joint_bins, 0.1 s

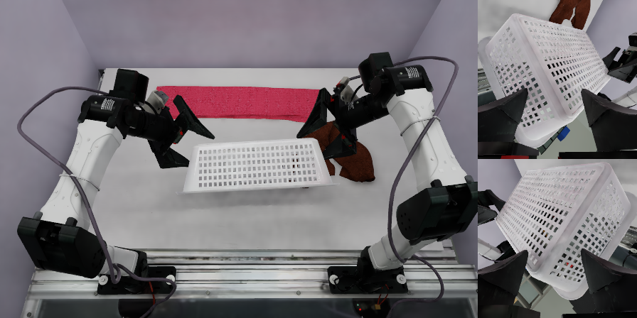R joints 7 93 100 -87 -46 25, 251 -137 298, 1 73 -69, -23 -67 -71, 83. L joints -11 80 84 -70 39 -47, 246 131 287, 20 -68 -70, 38 -61 70, 83. Camera -166 32 953, 50 0 -87, 0 -100 0

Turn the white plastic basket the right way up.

133 131 125 131 126 135 255 136 129 125 117 130 135 255
